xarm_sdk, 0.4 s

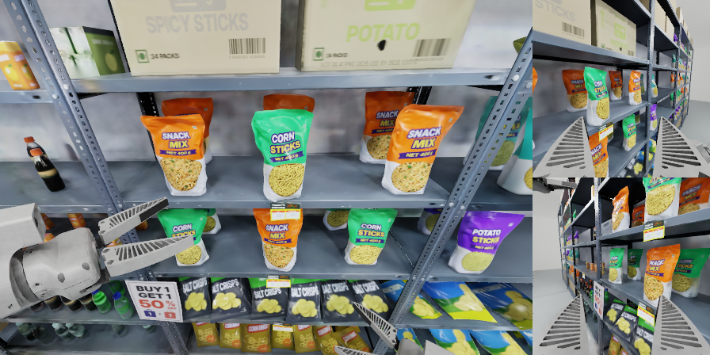R 350 -182 -205, 62 79 -5, 79 -62 0, 118. L 351 191 168, 61 -79 -5, -79 -61 0, 119. Base. Camera 56 24 420, 87 0 -50, -1 -100 -2
right.set_servo_cartesian([350.2, -181.5, -204.8, 177.8, -86.9, 54.1])
right.set_gripper_position(839)
left.set_servo_cartesian([351.3, 191.1, 168.2, 179.7, -87.3, -51.8])
left.set_gripper_position(842)
base.move(0.0, 0.0, 0.0)

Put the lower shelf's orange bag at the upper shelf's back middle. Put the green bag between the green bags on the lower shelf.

right.set_servo_cartesian([350.3, -181.6, -204.8, 177.1, -86.9, 54.9])
left.set_servo_cartesian([351.3, 191.1, 168.2, 179.9, -87.1, -51.9])
left.set_gripper_position(841)
base.move(19.2, -1.7, 0.0)
